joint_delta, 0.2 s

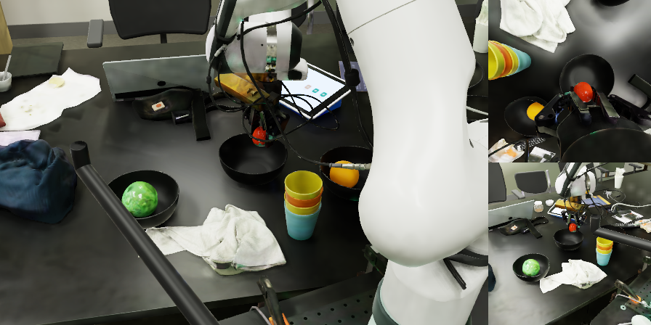R joints 17 39 -20 -109 23 145 49, 624 -17 122, 2 1 -100, 91 41 2, 40. Camera -334 364 824, 75 -26 -60, -32 -95 1

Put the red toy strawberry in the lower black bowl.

R484619526612505497505460
